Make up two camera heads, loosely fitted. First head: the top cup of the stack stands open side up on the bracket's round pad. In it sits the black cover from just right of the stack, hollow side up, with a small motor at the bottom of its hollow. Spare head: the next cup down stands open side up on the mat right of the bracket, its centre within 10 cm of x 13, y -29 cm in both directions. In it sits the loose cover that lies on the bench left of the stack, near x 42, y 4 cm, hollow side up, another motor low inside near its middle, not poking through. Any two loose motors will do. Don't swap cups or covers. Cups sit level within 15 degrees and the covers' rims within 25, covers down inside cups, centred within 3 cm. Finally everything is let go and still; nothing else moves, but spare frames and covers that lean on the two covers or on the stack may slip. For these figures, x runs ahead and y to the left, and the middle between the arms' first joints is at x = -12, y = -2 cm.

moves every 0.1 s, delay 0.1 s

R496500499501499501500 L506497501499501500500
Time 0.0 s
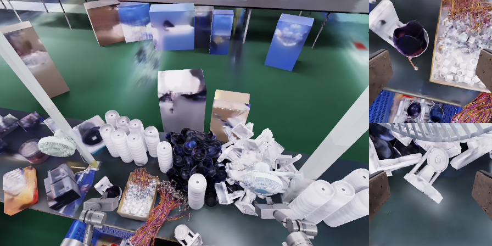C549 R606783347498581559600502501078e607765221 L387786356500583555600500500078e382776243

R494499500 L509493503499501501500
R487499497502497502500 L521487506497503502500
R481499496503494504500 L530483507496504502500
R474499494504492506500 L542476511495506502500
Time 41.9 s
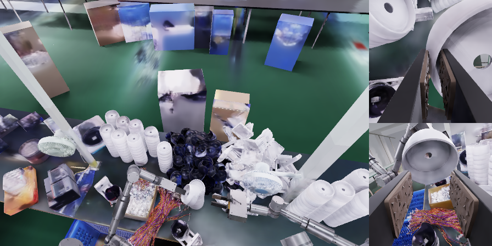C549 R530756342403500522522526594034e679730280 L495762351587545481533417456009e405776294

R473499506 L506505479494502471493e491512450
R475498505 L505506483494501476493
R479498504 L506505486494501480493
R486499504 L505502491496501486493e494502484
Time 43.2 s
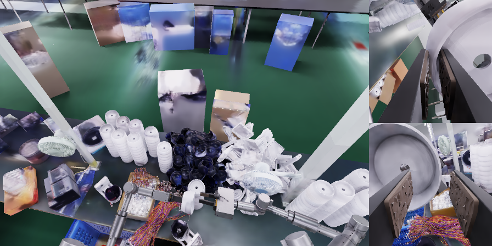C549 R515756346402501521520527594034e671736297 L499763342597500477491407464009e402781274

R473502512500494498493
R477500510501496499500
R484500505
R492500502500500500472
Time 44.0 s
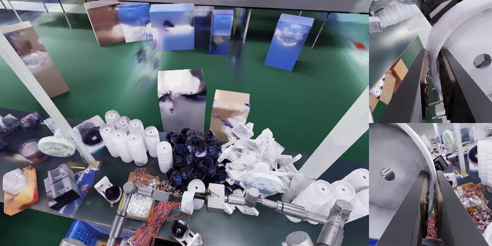C549 R505757349401503515516528595004e666737310 L498764343597500477491407464008e402781274

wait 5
L500500500500500500519
L500500500500500500519
L500500500500500500507
hold
hold
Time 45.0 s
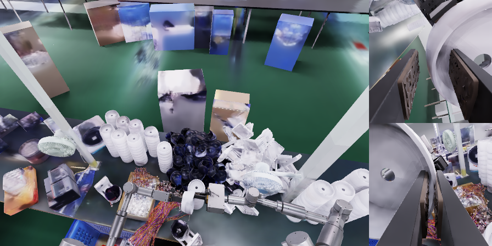C549 R505757349401503515516527595004e667736310 L498764343597500477491407464027e402781274

hold
R507500498 L494500501
R513500496 L488500503
R524504494497501497496 L477502509499498501500
R533507491495503494496 L467504514498497503500e471500504
R531514491491506487496 L471511522495492508500e469499503
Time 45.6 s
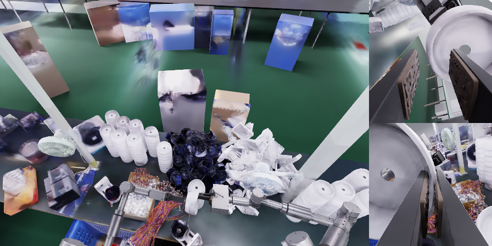C549 R514758347402507517518529594004e671726310 L490764345598501479493407465027e397781275

R525520491488508482496 L477518528492487513500
R525521492487509479497 L482522532489485517500
R527522493485511477497 L485524536487483520500
R528521494484511475497 L485525537487481520500
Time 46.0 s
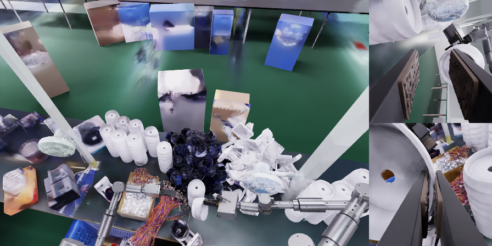C549 R524767343411538525539538584003e674701319 L481773360597523499523404485027e388780276

R532528488479513472497e496480508 L485524537487481520500
R536534481474514468497e493493511 L486525537488482520500
R538537475472514466497 L486525537488482520500
R537534472473513468497 L489529538487482520500
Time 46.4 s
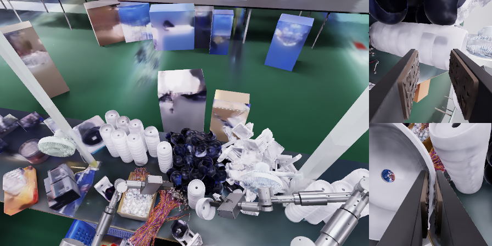C549 R539780341440576525570536561003e670696325 L474785375583553517551415516027e386779283

R528524481480511475497 L492533539488483520500
R526529487483511476497e471531529 L499539537489484519500
R525534486482510477497e468537527 L505544535489485517500e527491532
R521545486485508481497 L512545530491488514500e529492527
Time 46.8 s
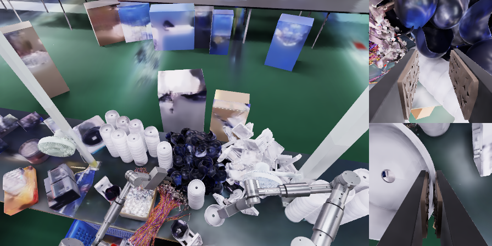C549 R551792335476597508589519541003e660706336 L472803391558578522564439547027e391776296

R517554488488507485497 L518545525493490511500
R511559490493504491497e487555491 L518540519495493508500
R505560493497502495497e495562477 L516533515497496506500
R504561491497502498497 L511522510498497504500
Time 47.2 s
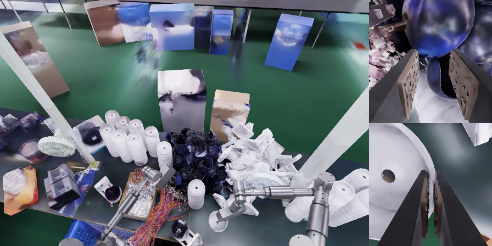C549 R556817331492600498594509532003e652724336 L479822400545587520565453559027e400772305

R501560492 L508513506
R502552495e498542469 L504506503
R501544495e499544464
R501531494
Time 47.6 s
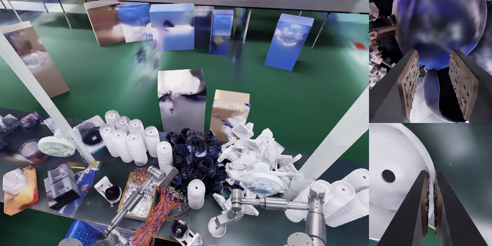C549 R557840329492600497595508531003e651740327 L480825401543588520565454560027e403771307

R501519496
R499508500e499514486
Re500511487
hold
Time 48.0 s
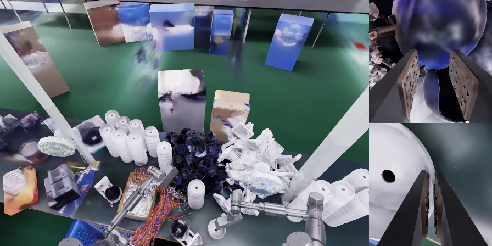C549 R557844329492600497595509531003e650746321 L480825401543588520565454560027e403771307

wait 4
R500501500
R500502500
R500502500e500511486
R500502500e500513483
